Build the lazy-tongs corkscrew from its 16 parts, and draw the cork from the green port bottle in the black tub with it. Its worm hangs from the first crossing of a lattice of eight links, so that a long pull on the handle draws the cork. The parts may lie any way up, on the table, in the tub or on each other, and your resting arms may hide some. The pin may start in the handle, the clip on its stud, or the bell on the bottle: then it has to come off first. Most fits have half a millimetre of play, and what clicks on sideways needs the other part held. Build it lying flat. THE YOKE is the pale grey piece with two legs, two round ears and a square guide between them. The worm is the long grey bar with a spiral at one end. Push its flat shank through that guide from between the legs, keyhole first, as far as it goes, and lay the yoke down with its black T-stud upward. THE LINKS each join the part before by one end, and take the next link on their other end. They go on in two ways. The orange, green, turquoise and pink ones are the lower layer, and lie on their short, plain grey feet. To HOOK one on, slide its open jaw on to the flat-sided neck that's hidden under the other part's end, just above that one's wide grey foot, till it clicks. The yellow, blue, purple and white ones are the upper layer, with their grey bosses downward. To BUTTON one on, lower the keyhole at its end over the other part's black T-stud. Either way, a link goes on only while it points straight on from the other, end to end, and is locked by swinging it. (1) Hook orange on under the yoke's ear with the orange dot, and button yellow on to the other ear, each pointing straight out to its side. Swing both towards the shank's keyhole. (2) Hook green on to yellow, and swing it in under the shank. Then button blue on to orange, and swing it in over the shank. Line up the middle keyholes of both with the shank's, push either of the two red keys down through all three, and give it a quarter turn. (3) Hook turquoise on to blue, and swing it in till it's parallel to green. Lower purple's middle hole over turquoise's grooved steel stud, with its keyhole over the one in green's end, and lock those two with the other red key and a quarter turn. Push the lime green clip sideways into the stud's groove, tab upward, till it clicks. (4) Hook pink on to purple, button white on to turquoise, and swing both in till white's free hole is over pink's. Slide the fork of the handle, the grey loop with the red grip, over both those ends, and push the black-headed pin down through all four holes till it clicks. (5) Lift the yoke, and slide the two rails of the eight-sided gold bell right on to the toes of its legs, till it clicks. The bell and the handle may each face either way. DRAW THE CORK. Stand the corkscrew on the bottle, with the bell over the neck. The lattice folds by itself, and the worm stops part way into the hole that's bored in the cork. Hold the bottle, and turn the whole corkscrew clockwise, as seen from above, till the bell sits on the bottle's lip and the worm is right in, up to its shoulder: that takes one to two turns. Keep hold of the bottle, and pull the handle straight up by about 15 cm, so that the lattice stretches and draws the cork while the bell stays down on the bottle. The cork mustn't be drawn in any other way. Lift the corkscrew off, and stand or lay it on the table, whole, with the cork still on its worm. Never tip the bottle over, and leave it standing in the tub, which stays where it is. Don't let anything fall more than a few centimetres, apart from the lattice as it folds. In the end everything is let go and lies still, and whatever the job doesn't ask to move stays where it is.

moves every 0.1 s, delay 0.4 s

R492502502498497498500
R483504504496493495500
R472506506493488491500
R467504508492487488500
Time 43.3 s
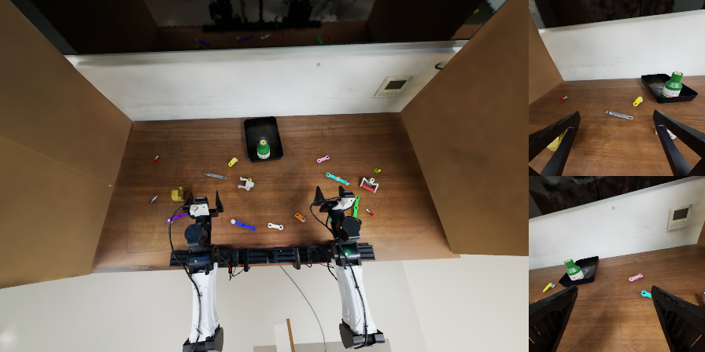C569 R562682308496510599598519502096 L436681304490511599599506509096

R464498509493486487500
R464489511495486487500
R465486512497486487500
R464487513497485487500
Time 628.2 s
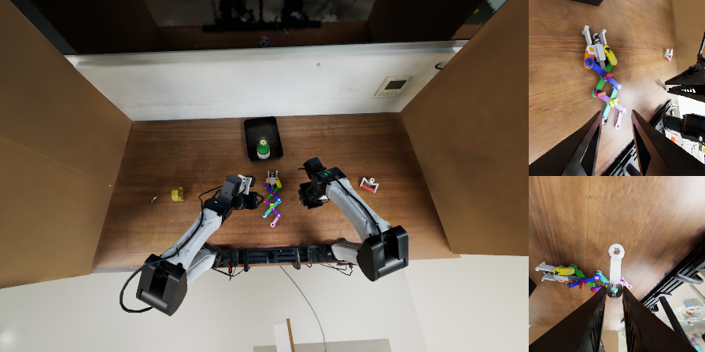C569 R536699297474596489526496404021 L492698301565571527576440473037

R464476499490503530490 L499503483517516494500
R465475498490503530490 L499503483517516493500
R465476498490503530490 L499502482517516493500
R465477496489503530490 L500502481516516493500
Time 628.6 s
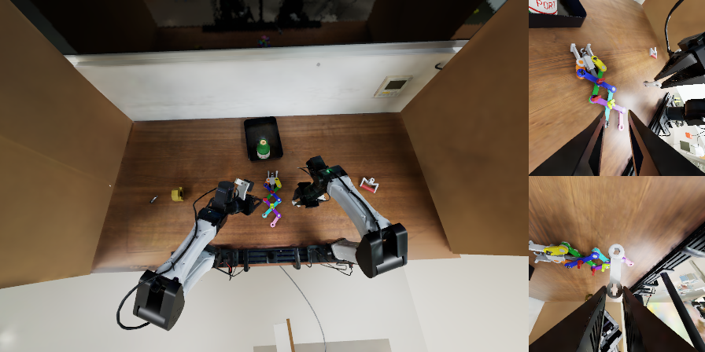C569 R527696295451585482524493403021 L491695299574559533567443452030

R466479493487503530490 L501502481517516493500
R469479492486504528490 L501502481517516493500
R471479491485504527490 L500502480516517493500
R475480491485503523490 L500502480516517493500
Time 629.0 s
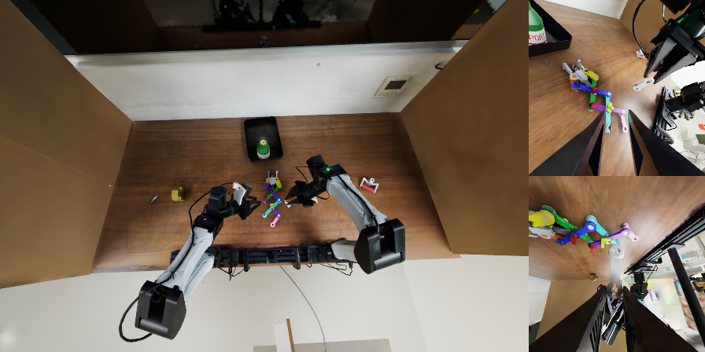C569 R519690295431568478523492403021 L490692297582545535555452432030

R479481489485502519490 L500501480517517492500
R486484491488501514490 L503503480515516492500
R490486491490500509490 L505505480513515493500
R493488493493499507490 L508509483506512495500
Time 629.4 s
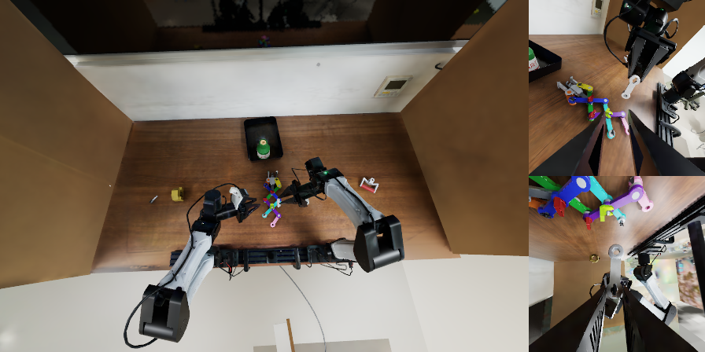C569 R511687295415548478521492403021 L489689294589532532542465416030

R494490495495499505490 L509513486499508497500
R495491495497499505490 L510515489495505499500
R495491495497499505490 L510516490494504499500
R496492496498499504490 L509516493493502500500
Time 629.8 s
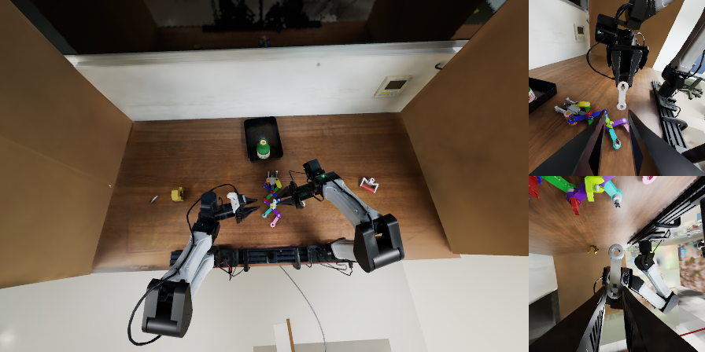C569 R508685294410537476520486403021 L490685292595518526528484405030

R498494497498499503490 L508518494491500500500
R499497499 L506517495492499500500
R500498500 L503518496491499501500
L500518495491499501500
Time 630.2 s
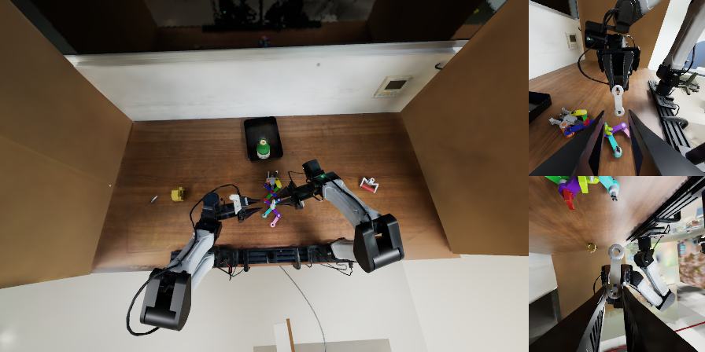C569 R507684293409534475521484403021 L493684291597514521522490403030

L499516495492499501500
L499515495492499501500
L500515495492499501500
L500512496494500501500
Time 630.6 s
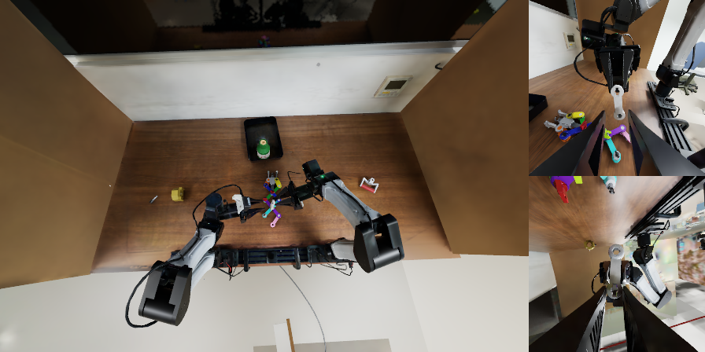C569 R506683293409532474522484404021 L495685291597514520522489403030

L500507497497500500500
L500503499
hold
hold
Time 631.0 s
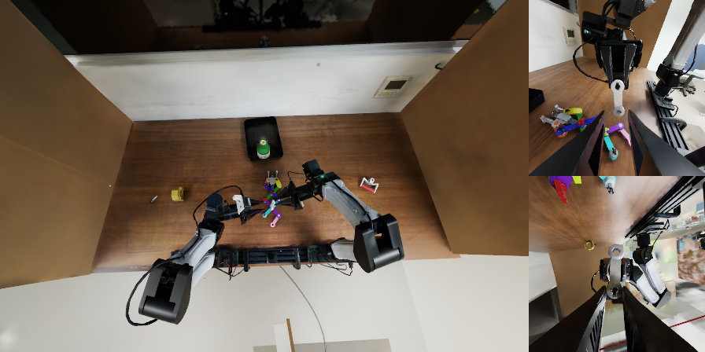C569 R506683293409532474522483404021 L495687290597515520522485404030

hold
hold
hold
hold
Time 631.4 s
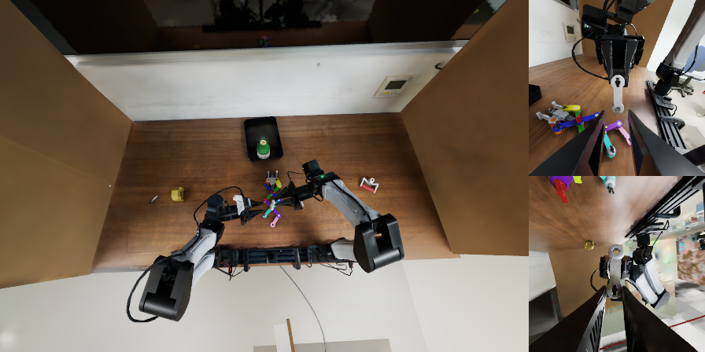C569 R506683293409532474522484404021 L495689290597516520522483404030

hold
hold
hold
hold
hold
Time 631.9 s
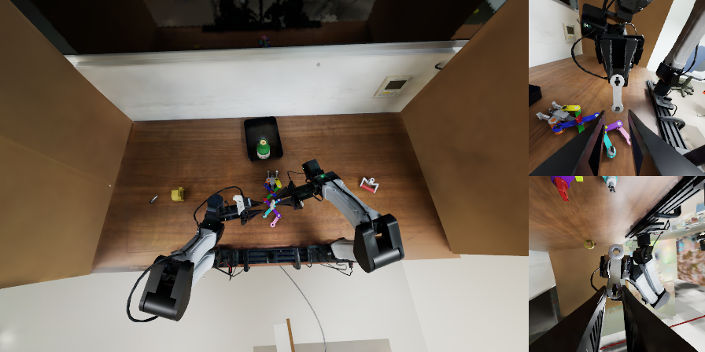C569 R506683293409532474522484404021 L495689290597516520522483404030

L504500500499499503500
L509500500499498505500
L513497505502498504500
L513493512505497502500
L512493514504497500500
L511492514503497500500
L510492514502497500500
L510491514503497499500
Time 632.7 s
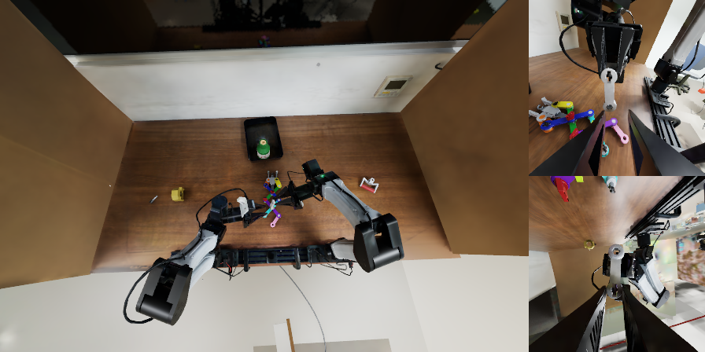C569 R506683293409532474522484404021 L498691287596520518522480404030

L510490514503497499500
L509491513502497499500
L508491513502498499500
L506490513503498499500
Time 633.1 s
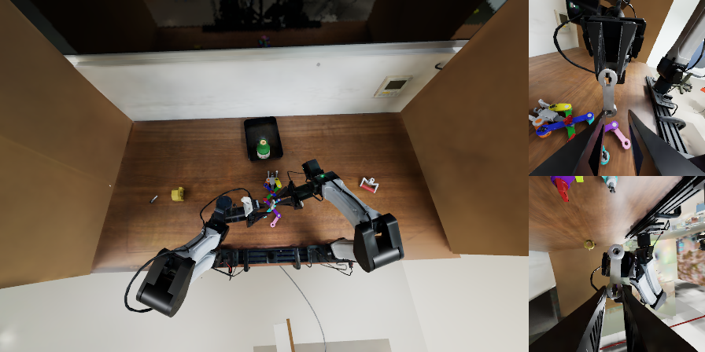C569 R506683293409532474522484404021 L502692288596521518522481404030

R499498499 L505488512503498499500
R499497499 L504487511504498499500
R499497499 L504487511504499498500
R499497499 L504487511504499498500
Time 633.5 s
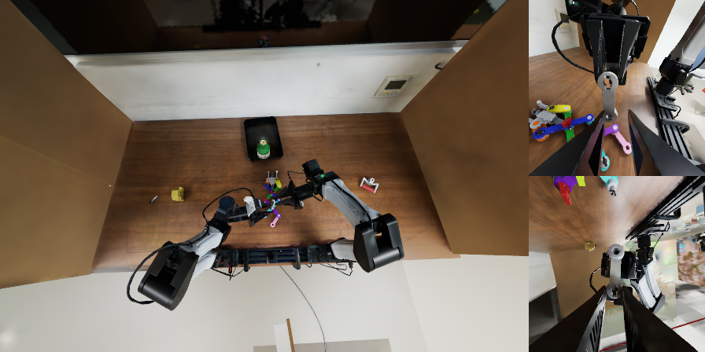C569 R507683293409533474522484404021 L503693289596522519523480405030

R499497498 L504487511504499498500
R498497498 L503488509504499499500
R498497497 L502491506503499499500
R499499498 L501496502
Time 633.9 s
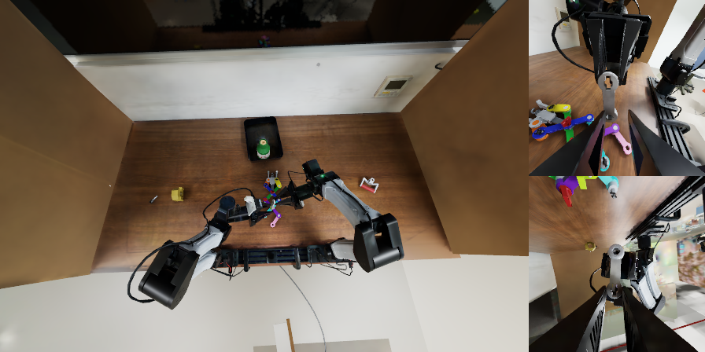C569 R507684294409534475521484404021 L504693289596522519524480405030

L499501498
R500502500 L499501498
R500502500 L499501498
R501502500 L499502498
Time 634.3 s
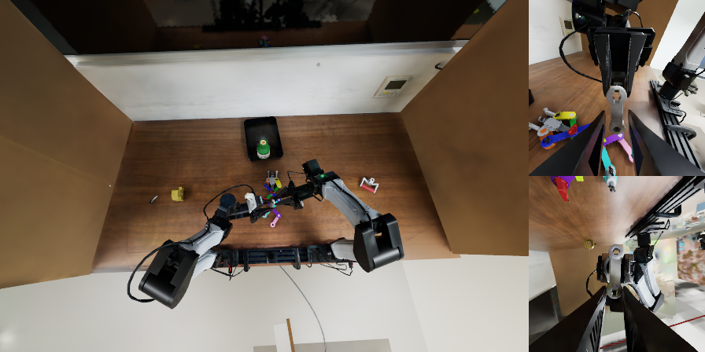C569 R506682293409531474522484404021 L505690292596520521524483404030

R501502500 L499503498
R501502500 L499503498
R501502500 L499503498
R501502500 L499503498
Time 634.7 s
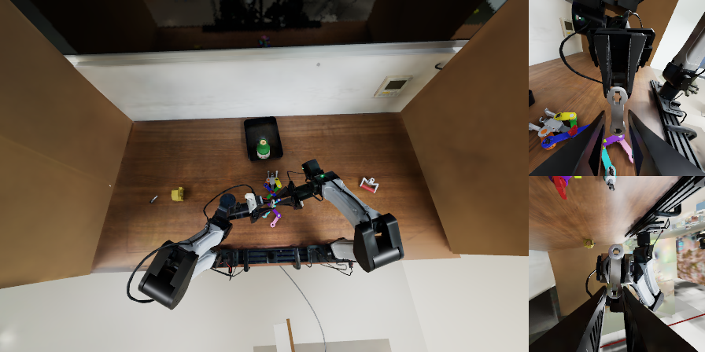C569 R506682293409531474522484404021 L505689292596519521525484404030

L499503498
L499503498499500500470
L499503499499500500470
L499502499500501500487
L499502499500501500487
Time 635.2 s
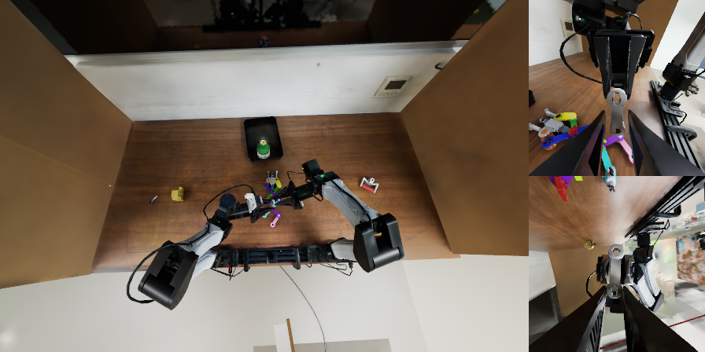C569 R506683293409531474522484404021 L505689292596519521525484404030

L500502499500501500487
L500502498
L500502498
L500502499
L501502498
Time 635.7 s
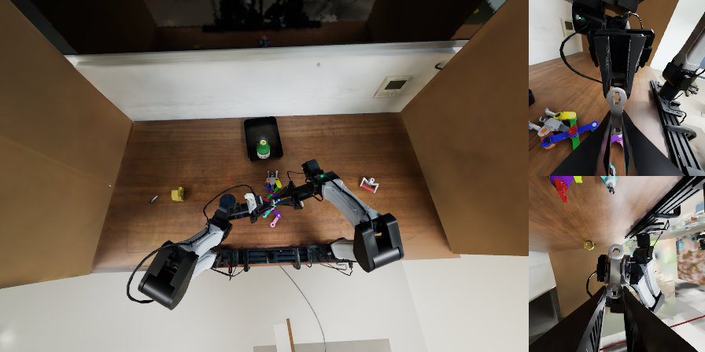C569 R506683293409532474522484404021 L505690292596519521525483405013

L501502498
L500501498
hold
hold
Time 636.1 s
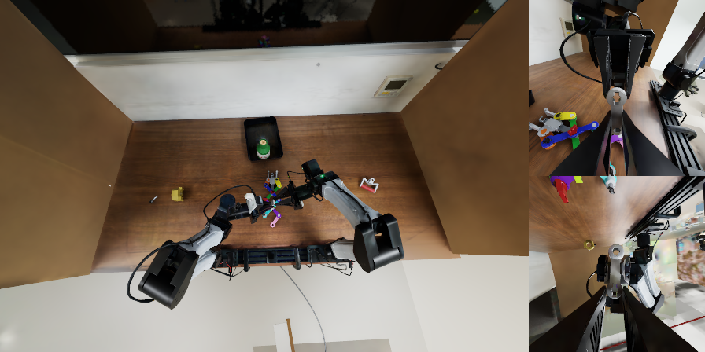C569 R506683293409532474522484404021 L505690292596519521525484404013

L500501498
L500501498
R500500500500500500514 L500501498
R500500500500500500511
R500500500500500500509
L500497504
L500497505
L500497505
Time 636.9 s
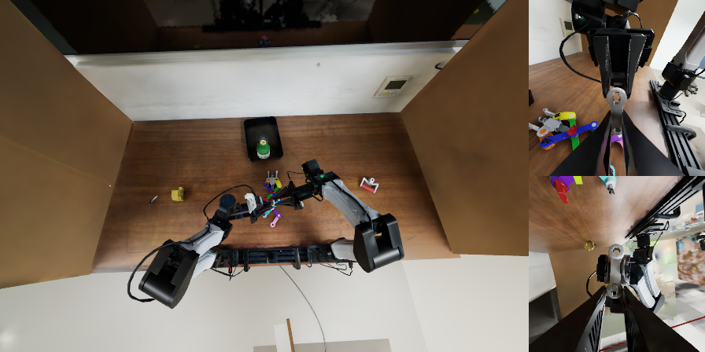C569 R506683293409532474522484404027 L505690291596520520524483404013

L500497505
L500497505
L500498505
L500498504
L501497503
L501498503
L501498502
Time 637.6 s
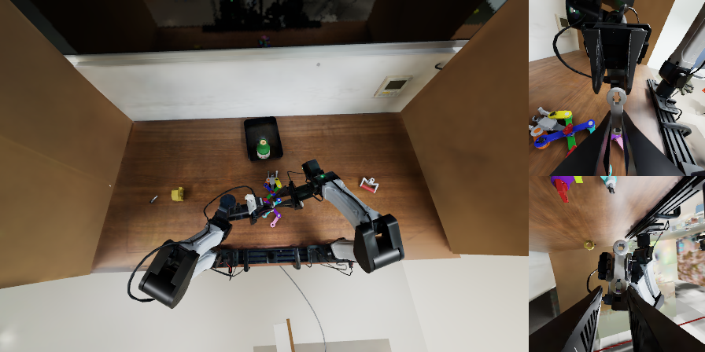C569 R506683293409532474522484404032 L505691290596520519522482404013

L500498502
L501498501
L501498501
L501498501
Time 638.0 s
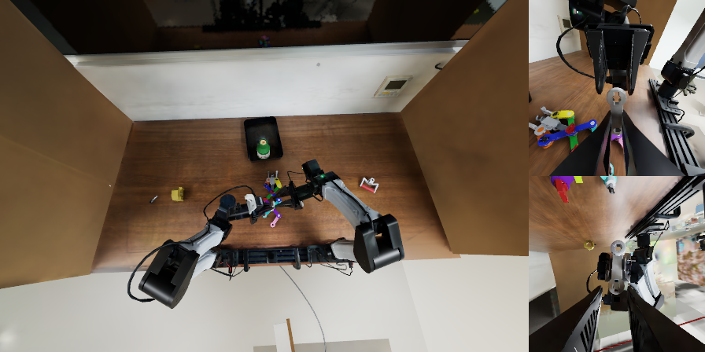C569 R506683293409532474522484404032 L505691291596520520524483404013

L500498501
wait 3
R506498502
R512497504
R520492510504500501500
R525485517509499503500
R526490519519498502500
R525498519527496501500
R531505515531495496500 L499502499498499504490
